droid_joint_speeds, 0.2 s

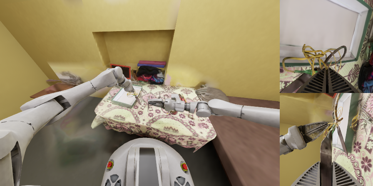R joints 2 -76 -86 -105 133 -25 26, 495 -38 165, 37 90 -21, 9 -26 -96, 23. L joints -5 47 59 -105 -165 -42 58, 672 118 141, 52 -25 -82, 84 -3 54, 1. Base. Camera 46 26 617, 78 3 -62, 2 -100 -2

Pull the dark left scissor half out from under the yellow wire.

[-0.22, -0.09, -0.05, -0.18, 0.15, 0.32, 0.28, 0.84, -0.13, -0.35, 0.16, 0.21, 0.12, -0.17, 0.02, 1.00, 0.000, 0.000, 0.00]
